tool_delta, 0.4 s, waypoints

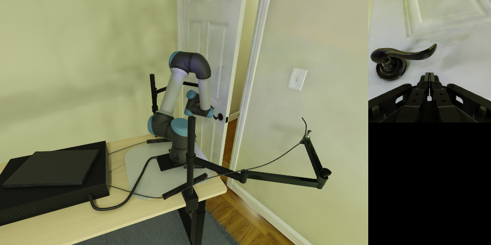R 244 717 1415, 67 61 41, -37 -20 91, 1. Camera 752, 0 52 85, 100 0 0

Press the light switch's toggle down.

R499499482492515494499
